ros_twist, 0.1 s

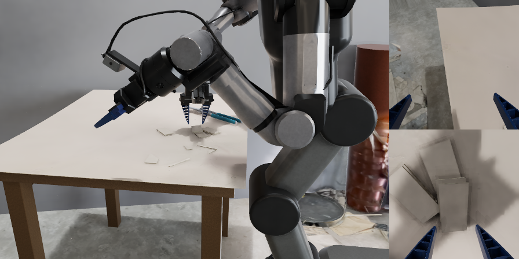R 286 -259 29, 1 0 -100, 97 22 1, 49. L 430 214 196, 78 -13 -61, -15 -99 2, 101. Camera 113 1011 483, 13 -92 -36, -99 -14 0

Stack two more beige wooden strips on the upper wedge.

right_twist: {linear: {x: 0.002, y: 0.005, z: -0.001}, angular: {x: 0.00, y: 0.00, z: 0.00}}
right_gripper: {position: 0.049}
left_twist: {linear: {x: 0.000, y: 0.000, z: 0.000}, angular: {x: 0.00, y: 0.00, z: 0.00}}
left_gripper: {position: 0.101}
